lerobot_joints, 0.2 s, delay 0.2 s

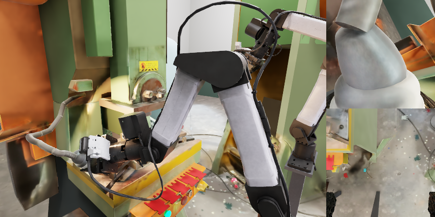R joints -13 76 99 -85 -7 -12, 271 -270 310, 47 1 -88, 1 -100 -1, 94. L joints 14 112 45 50 -18 -55, 468 397 91, 81 51 -28, 52 -42 74, 63. Camera -42 617 384, 65 -71 -26, -74 -67 0
{"right_j1.pos": -13.3, "right_j2.pos": 76.5, "right_j3.pos": 99.1, "right_j4.pos": -85.1, "right_j5.pos": -6.7, "right_j6.pos": -12.0, "right_grip.pos": 100, "left_j1.pos": 13.5, "left_j2.pos": 112.1, "left_j3.pos": 44.8, "left_j4.pos": 50.4, "left_j5.pos": -18.4, "left_j6.pos": -55.2, "left_grip.pos": 67}

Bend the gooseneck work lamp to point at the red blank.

{"right_j1.pos": -13.3, "right_j2.pos": 76.5, "right_j3.pos": 99.1, "right_j4.pos": -85.1, "right_j5.pos": -6.7, "right_j6.pos": -12.0, "right_grip.pos": 100, "left_j1.pos": 11.4, "left_j2.pos": 110.7, "left_j3.pos": 52.4, "left_j4.pos": 44.2, "left_j5.pos": -26.0, "left_j6.pos": -76.1, "left_grip.pos": 49}
